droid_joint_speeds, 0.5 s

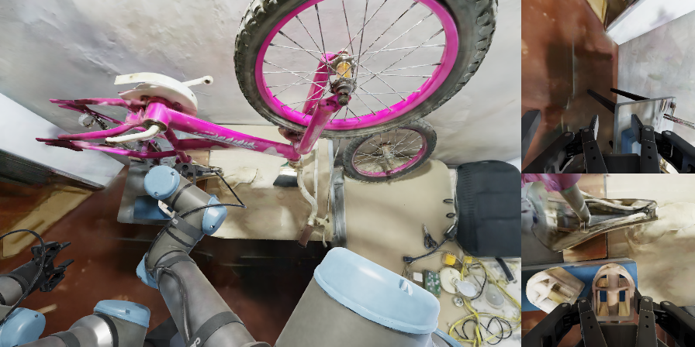R joints -31 -134 -88 -47 91 60, 470 212 106, 2 0 -100, -3 -100 0, 58. L joints -7 -101 -150 -16 63 -10, 291 598 142, 47 2 -88, 88 4 47, 56. Camera 348 -30 923, 28 3 -96, 4 -100 -2

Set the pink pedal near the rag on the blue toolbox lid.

[0.00, -0.05, 0.00, 0.05, 0.00, 0.00, 0.80, 0.00, 0.00, 0.00, 0.00, 0.00, 0.00, 0.36]
